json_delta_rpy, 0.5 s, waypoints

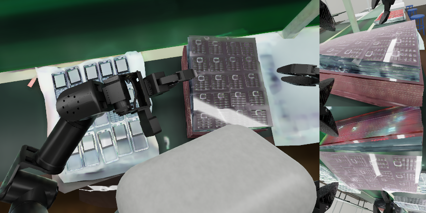R 353 -375 210, 39 74 -55, 6 57 82, 92. L 382 -92 209, 22 -81 -54, 6 57 -82, 92. Camera 152 33 882, 22 -3 -97, -15 -99 0

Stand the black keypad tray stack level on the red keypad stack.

{"done": true}
